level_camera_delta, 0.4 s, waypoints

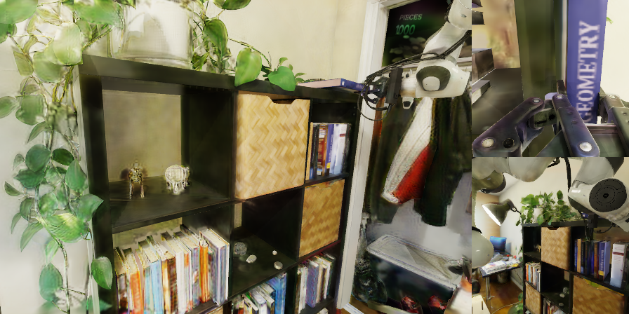R 529 -123 1055, -66 -1 75, 5 -100 3, 30. Camera -103, 1 19 98, 100 -3 0

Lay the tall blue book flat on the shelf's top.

R504510500503501495471
